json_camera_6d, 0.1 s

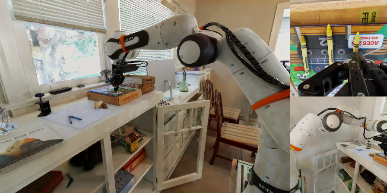R -187 -47 914, -15 89 43, -59 27 -76, 7. Camera 294, -2 -96 -29
{"arm": {"position": [-0.187, -0.047, 0.914], "rotation": [0.795, 0.371, -0.480, -0.587, 0.270, -0.763], "gripper": 0.007}}

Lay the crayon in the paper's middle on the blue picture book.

{"arm": {"position": [-0.196, -0.044, 0.920], "rotation": [0.814, 0.365, -0.453, -0.553, 0.246, -0.796], "gripper": 0.003}}
